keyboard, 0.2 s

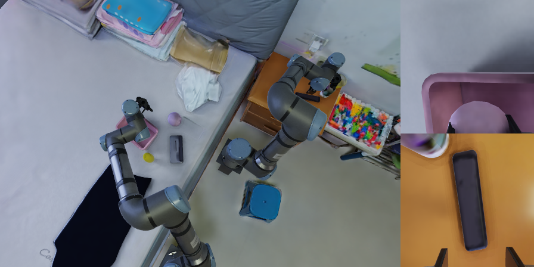R 658 1341 664, 0 100 0, -33 0 -94, 58. L -377 1324 462, -20 97 16, 74 25 -63, 48. Camera 1445, 0 96 27, 100 0 0

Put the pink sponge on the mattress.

L> d19 r27 w11 e5 x40
